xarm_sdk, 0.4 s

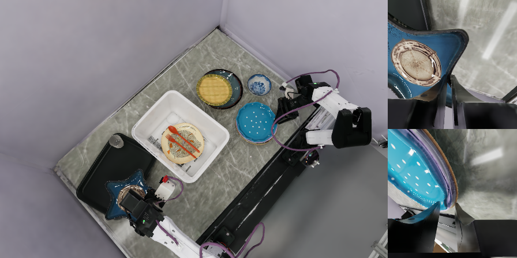R 161 -326 52, 32 43 -84, -50 -68 -54, 26. L 312 359 166, 26 -16 -95, -96 -18 -23, 8. Camera 188 232 1119, 21 -22 -95, -72 -69 0
right.set_servo_cartesian([161.3, -325.7, 51.9, -147.3, -0.3, -36.6])
right.set_gripper_position(261)
left.set_servo_cartesian([312.4, 358.7, 165.6, -166.3, -11.7, -82.3])
left.set_gripper_position(83)

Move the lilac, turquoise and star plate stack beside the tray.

right.set_servo_cartesian([165.6, -319.7, 43.6, -147.3, -0.2, -36.5])
right.set_gripper_position(257)
left.set_gripper_position(0)
